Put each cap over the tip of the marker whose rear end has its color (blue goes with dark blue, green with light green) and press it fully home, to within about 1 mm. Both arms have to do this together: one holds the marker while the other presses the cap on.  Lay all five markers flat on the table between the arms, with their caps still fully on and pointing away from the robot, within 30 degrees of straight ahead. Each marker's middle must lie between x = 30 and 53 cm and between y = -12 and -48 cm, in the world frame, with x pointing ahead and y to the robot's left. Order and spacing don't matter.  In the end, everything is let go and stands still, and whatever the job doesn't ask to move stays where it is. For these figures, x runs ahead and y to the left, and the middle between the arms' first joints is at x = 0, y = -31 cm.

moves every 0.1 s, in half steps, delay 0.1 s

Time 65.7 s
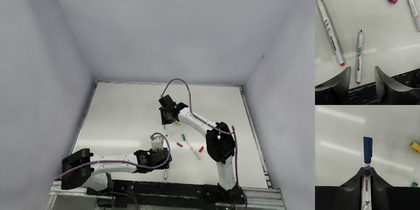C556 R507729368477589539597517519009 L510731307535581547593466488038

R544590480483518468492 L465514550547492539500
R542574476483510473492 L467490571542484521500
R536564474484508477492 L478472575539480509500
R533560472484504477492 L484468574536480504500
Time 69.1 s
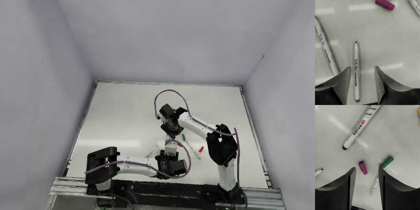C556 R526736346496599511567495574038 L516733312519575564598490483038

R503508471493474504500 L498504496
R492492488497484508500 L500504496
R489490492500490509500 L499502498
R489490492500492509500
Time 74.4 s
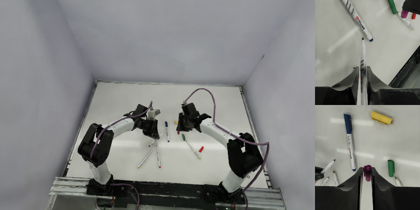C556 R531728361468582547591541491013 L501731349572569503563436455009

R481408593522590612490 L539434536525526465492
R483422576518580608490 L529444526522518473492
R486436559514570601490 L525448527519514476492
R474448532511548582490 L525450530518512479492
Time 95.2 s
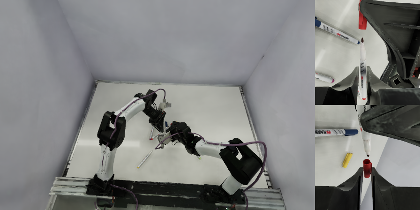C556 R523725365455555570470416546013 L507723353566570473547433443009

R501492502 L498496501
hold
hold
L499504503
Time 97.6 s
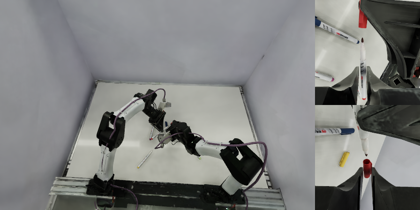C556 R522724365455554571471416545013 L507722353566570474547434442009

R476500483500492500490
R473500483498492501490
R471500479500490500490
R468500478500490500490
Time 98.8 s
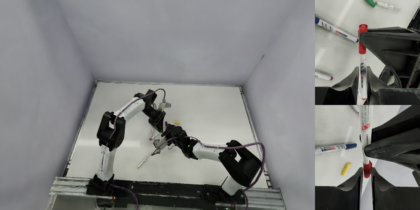C556 R515724359449554567467416543013 L506722353566570472548433444009

R464500478497484506490 L516494526513500491492
R464498478497484506490 L516494526513500491492
R464498478497484506490 L516494526513500491492
R464498478497484506490 L517494525513502491492
R464498478497484506490 L517494525513502491492
R465498480497484506490 L516494526513502491492
R468498481497486506490 L516494526515500490492
R468498481497486506490 L516494526515500490492
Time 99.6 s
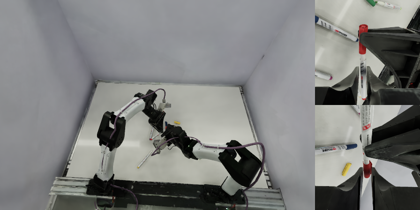C556 R514724359449555567466416543013 L506723352565570472548433444009

R468498483497486506490 L516494526515500490492
R468498483497486506490 L516494526515500490492
R468498483497486506490 L517494525515500490492
R468498483497486506490 L517494525515500490492
R468498483497486508490 L517494525515500490492
R468498483497486508490 L516494526515502490492
R468498483497486506490 L516494526515502490492
R468498483497486506490 L516494526515500490492
R468498483497486506490 L516494526515500490492
R482498491498492505490 L512498519514496488492
R493498499499496503490 L507500510513490486492
R493498499 L507502510515496485492
R489492501503496505490 L506496512518504486492
R489486506504498507490 L503488519514510493492
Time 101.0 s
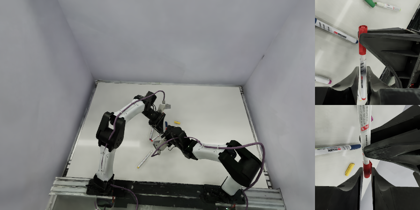C556 R515726358450557565465418544013 L507724351568568473547432444009

R489486506504498507490 L503486519512514496492
R493486508504498507490 L501486515505514502492
R495492507 L498490510500514504492
R497496504 L497492504496508509492
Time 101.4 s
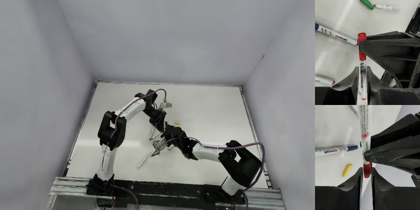C556 R514724358449554566466416543013 L508723354566569470544432441009

R496498502 L496494502495502512492
R496500500 L496496497497494511492
R495502498 L495498496497488511492
R496502497 L495500496499484507492
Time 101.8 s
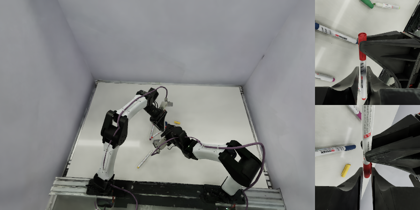C556 R514724359448553567468415543013 L508722354564570468546432443009

R496502497 L497500495502480504492
L498500496510480497492
R497494504 L499496503516482492492
R502490508506504499490 L501492506519490488492
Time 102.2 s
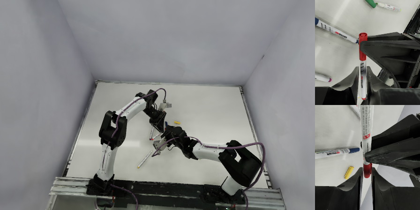C556 R513726357446556563466417544013 L507724352566570473550432446009

R502488508507504501490 L500492509518496486492
R495490503505502502490 L503490510512504492492
R487490498504500503490 L505488513508510498492
R481490494503496505490 L507486517508510498492
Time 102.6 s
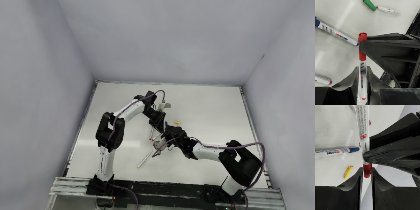C556 R513725358447555564465417543013 L508724353568569476549433444009

R477492490501494506490 L510486520511508494492
R475498486498492505490 L508492516511506494492
R474500484496490505490 L507494514510504493492
R476500483496490505490 L507494514510504493492
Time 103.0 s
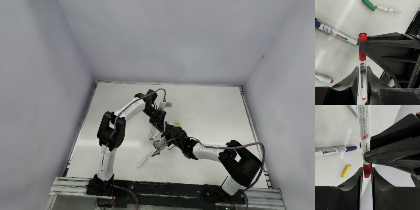C556 R513724358447554566466416542013 L508723353567570474548433443009

R477500485496490505490 L507494514510504493492
R477500485496490505490 L509494513510504493492
R477500485496490505490 L509494513510504493492
R477500485496492505490 L509494513510502493492
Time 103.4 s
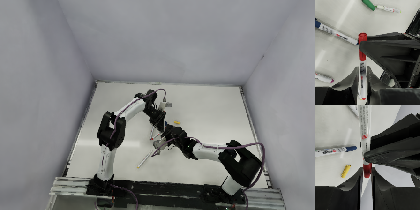C556 R513724358447554566466416542013 L508723353566570474547433443009

R477500487496492505490 L509494513510502493492
R477500487496492505490 L509494513508502494492
R477500487496492505490 L509494513508502494492
R477500487496492505490 L509494513508502494492
R477500487496492505490 L510494515508502494492
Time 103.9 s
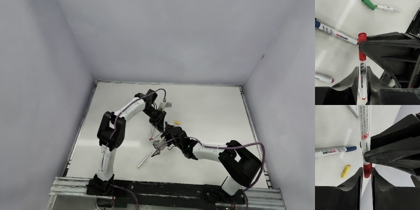C556 R513724358447554566466416542013 L507723353566570474547433442009

R477500487496492505490 L510494515508502494492
R477500487496492505490 L510494515508500494492
R477500487496492505490 L510494515510500493492
R477500487496492505490 L510494515510500493492
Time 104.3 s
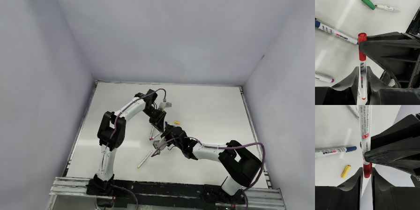C556 R513724358447554566466416542013 L507723353566570473547433442009

R477500487496492505490 L510494515510500493492
R487500493499496503526 L505496506504500495492
R496500497500502500526 L499498498500500500492
R502504495497502499523
R525508505496508493500 L496498484492500502492
R553518477485512488500 L499498476490502503492
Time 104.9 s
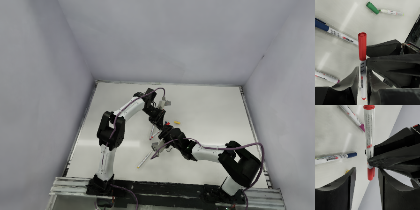C556 R510724356444554563465416541037 L507723357567570477547435440009

R577528444473512483500 L499498476490502503492
R615524443455524483500 L488514506502476526492
R651526460438542480500 L475532533511448548492
R675538499424564479500 L460540548524420569492
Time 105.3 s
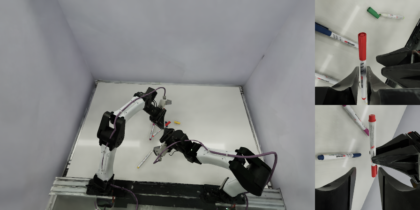C556 R513720346441560554465421550037 L508724360565574484553441439009

R686548525413578475500 L446536553534404579492
R679556533407584476500 L451524548543402575492
R676568526402584476500 L459518551548404567492
R669588518399584476500 L460540532538422557492
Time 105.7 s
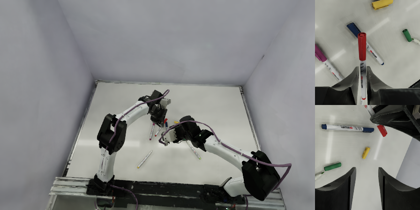C556 R528718355454575547482440578037 L507729366542590515583469454009

R667590510399582476500 L457560513528436549492
R655584521413576480500 L448568500512454541492
R644576531427570481500 L444572493501468533492
R625574514441558481500 L444568488494478528492
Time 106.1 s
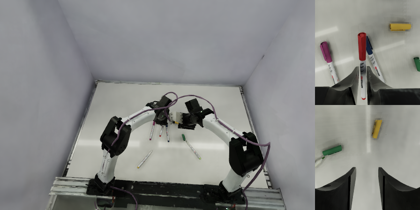C556 R545727367468591526513477596037 L508734370520591536596489474009

R606572492448546482500 L448560482491484525492
R585558469459532481500 L450548478491486522492
R572540465468524481500 L452544477490488521492
R565526469475518482500 L455536478492488520492
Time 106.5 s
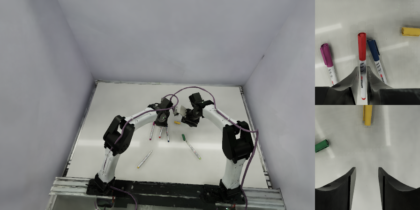C556 R550733369471594517525491596037 L507739370516592536597492476009

R564520476479518482500 L455532478494490519492
R563520478482516482500 L455530478494490519492
R565524478481516481500 L456528480494490519492
R560522478484514481500 L455528478493490517492
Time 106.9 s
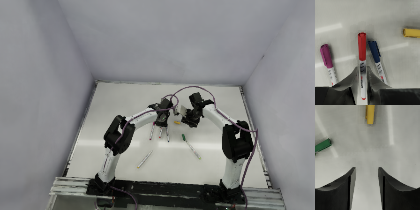C556 R552734368472595515527493596037 L507739370516592536597493477009

R549516481486510482500 L454528477491490518492
R531506486493506486500 L459524478493492517492
R516500492497502490500 L471514483495494512492
R507500496 L481506490496496509492
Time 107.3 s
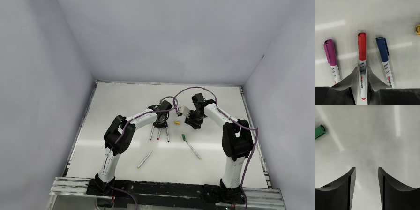C556 R558736366479597510532497595037 L503742368509593535598498480009

L487504493496498505492
L493502495
R496498502 L498500496
R496498500
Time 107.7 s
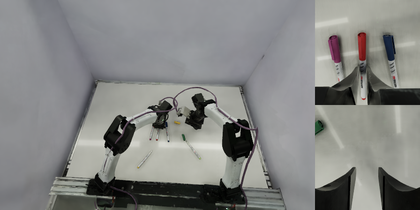C556 R559736366481598510532496595037 L502743367507594534598500481009

R496498500
R496498500
hold
L501498497500502500520
L501498497500502500520
L506470503506502495518
L513440511512502489500
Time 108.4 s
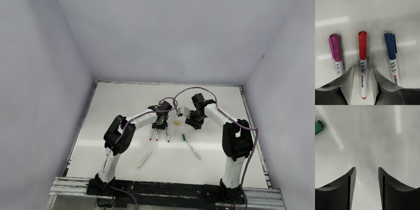C556 R559736366481598510532496595037 L501743367506594533598500481027

L516400519522502482500
L520360521530502475500
R480488497496504500500 L511364499527506477510
R461474495490506498500 L499392471520512483510
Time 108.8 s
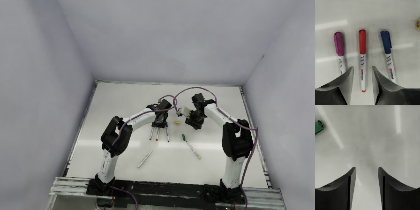C556 R559736366481598510532496595037 L502731368512591540598496481031

R410468522492504497500 L479442425513524491508
R367474548 L472480393510538497500
R351502559497498499500 L464496365507544496500
R359526555496498497500 L467494362508546494500
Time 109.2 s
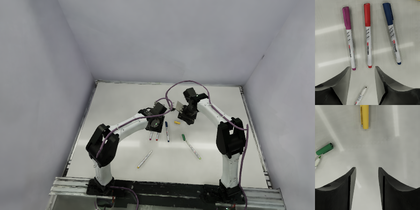C556 R539729375477597512530495595037 L493729351514592537595498470038

R409544534495504496500 L469498367512548489500
R445548524496506493500 L472510372512550489500
R483538507496508493500 L487522405512544489500
R499522507497508495500 L499528437511536487500
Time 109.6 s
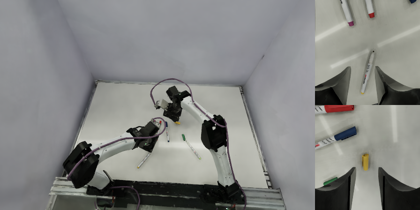C556 R525735378478597510529497596037 L483733326520592533587499450038

R504510507500506496500 L518514482511524486500
R505508509 L527500504511516486500
R504510507 L535484516512510485500
R504510507 L534480518512508485500
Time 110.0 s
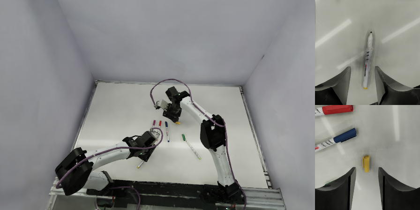C556 R525735378478597510531497595037 L481737322522592532583499444038

R503510505 L530482514509506486500
R502508504 L527482513509506486500
R503506501 L524484512507506487500
L518486509506504490500
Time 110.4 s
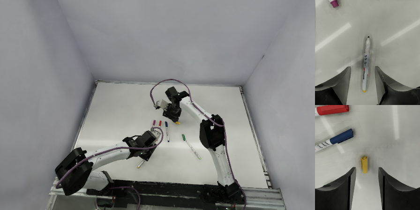C556 R526736379480597510532496595037 L484736324526590534582498443038

L511492503503502494500
L504498500
hold
L497502499
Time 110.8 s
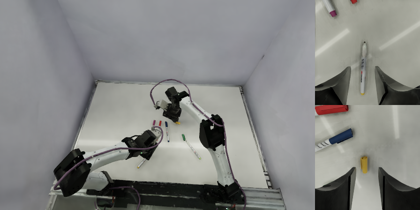C556 R526736379480597510532496595037 L486734324530589536581496442038

L496504497
L496504497
L496504497
L496502497
L496502497
L496502497
L496502497
R504520495496500497500 L496524493494508510500
R510540493491498496500 L495544487489514517500
R511550490488498495500 L492554484486514521500
R510556488487498493500 L490552485486512521500
R508544489491498496500 L494532492490508512500
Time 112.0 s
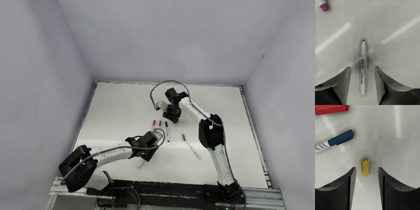C556 R527741378482598507532499595037 L484741322523593529579499438038

R506526495494498497500 L496518497495506507500
R505512497 L499510498496504505500
R504512495 L500508500
R505510497 L500506500
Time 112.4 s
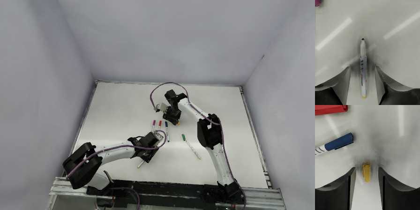C556 R527744378483598505532501595037 L484743322522594527578500437038

R504508498 L501504502
R504508498 L501504502
R504508498 L501504502
R504506498
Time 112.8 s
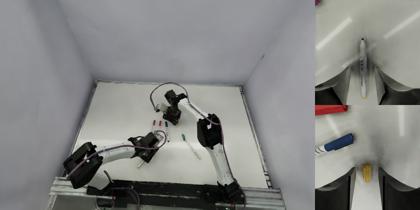C556 R527744378483598504532501595037 L483743321521594526578500437038

hold
hold
hold
hold
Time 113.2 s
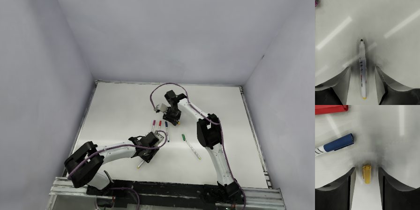C556 R527745378483599504531501595037 L484743322521594526577500436038

hold
hold
R502500499500502500463 L500500500500500500462
R502500499500502500463 L500500500500500500462
R501500497500502500476 L498500501501498502476
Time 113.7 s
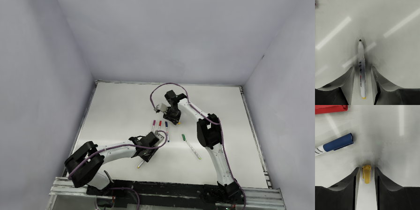C556 R527745378483599504531501595019 L484743321522594525577499436017

R501500497500502500488 L496500502503498501492
R501500497500502500488 L496500502503498501492
R501500497500502500488 L496500502503498501492
R497470504506500503490 L504476507508498494492
R496440509513500507490 L512452514514498484492
R490398519523508513490 L520424503516506474492
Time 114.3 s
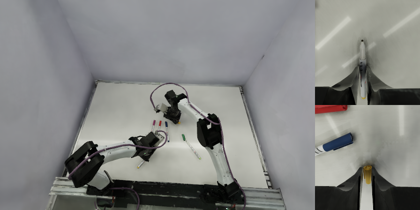C556 R527745377483599504531501595013 L485742322522594526577499436009

R482356530532516519490 L526402489513514464492
R479350538537542528490 L531402495494522463492
R479364542535564533490 L537416506471528466492
R489404535529588539490 L544438538452528469492
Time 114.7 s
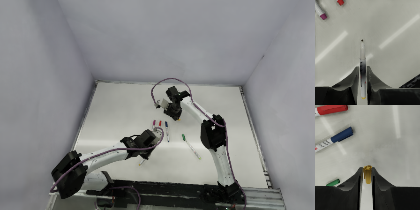C556 R525729379477596517543494590013 L488729323539588527573489432009

R499436528523602544490 L550448562442526467492
R502452521519612553490 L552464556441528465492
R499444528522616560490 L550468544440530463492
R491430539527616569490 L551468532446528461492
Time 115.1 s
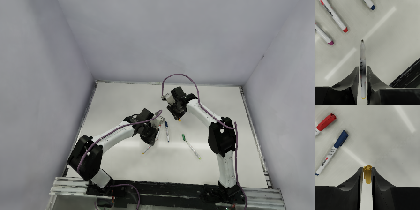C556 R528729377475592530580502559013 L494726338549587502567464435009

R486424543530614575490 L551464532448526461492
R486424543531612581490 L552470543458520463492
R488426542531610585490 L554474556467516467492
R488426542529606591490 L546474541475514473492
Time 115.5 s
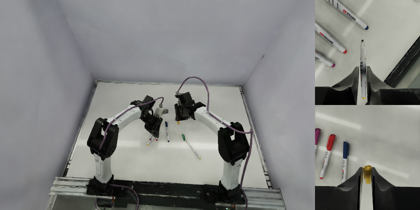C556 R530728375472583548596526511013 L502726350558579482557444439009

R487420545530604597490 L540472524478512475492
R486414543531598603490 L525468501483510480492
R487410540533596607490 L514466488486506482492
R485424523528584602490 L508468485490504485492
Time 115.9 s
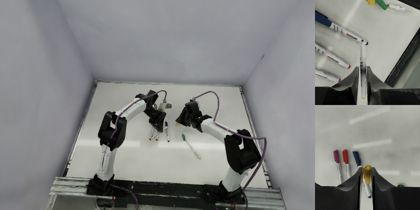C556 R531728373471571564575558469013 L506726355562575476552438440009

R483438507525574595490 L507472487493502486492
R471448492519550576490 L506472490494502488492
R459452485519532558490 L507472492495502487492
R457436504521518541490 L505474493496502488492
